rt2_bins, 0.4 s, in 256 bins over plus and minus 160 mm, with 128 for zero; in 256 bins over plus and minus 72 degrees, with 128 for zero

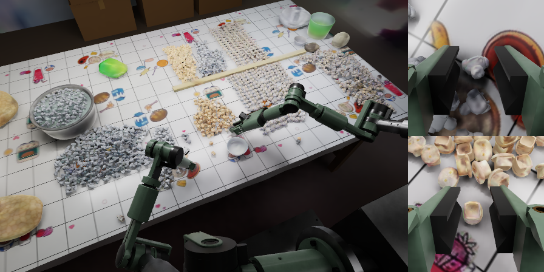R 605 17 23, 50 35 -80, 58 -82 0, 23. L 518 285 18, 22 -39 -89, -87 -49 0, 27. Camera 3 437 973, 53 -23 -82, -40 -92 0

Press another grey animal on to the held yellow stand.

0 128 128 128 128 128 129 255 128 128 128 128 128 128 255
